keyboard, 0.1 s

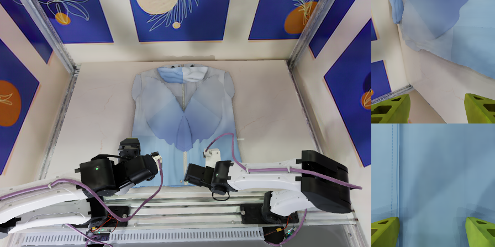R 87 827 264, -1 89 46, 100 -1 3, 58. L -176 671 295, -1 62 79, -1 79 -62, 48. Camera 857, -1 86 51, 100 1 0

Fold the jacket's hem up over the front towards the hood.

-
